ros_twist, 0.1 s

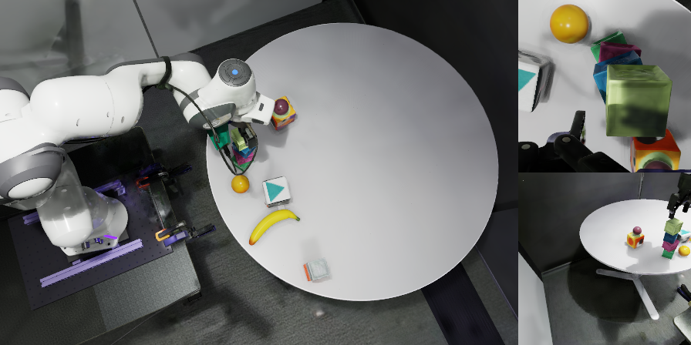R 482 41 246, 0 0 -100, -8 100 0, 88. Camera 346 -398 1423, 11 25 -96, 92 -39 0

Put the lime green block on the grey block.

twist: {linear: {x: 0.003, y: 0.005, z: -0.077}, angular: {x: 0.00, y: 0.00, z: 0.00}}
gripper: {position: 0.088}
